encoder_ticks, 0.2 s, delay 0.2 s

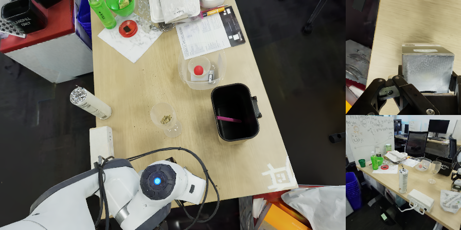R joints -8 22 -12 -149 26 169 19, 382 -183 70, 1 0 -100, 90 43 0, 61. Camera 386 -284 825, 29 17 -94, 3 -99 -17
1957,2299,1909,354,2349,3972,2259,61

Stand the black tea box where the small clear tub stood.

2106,2244,1910,384,2219,3889,2280,21
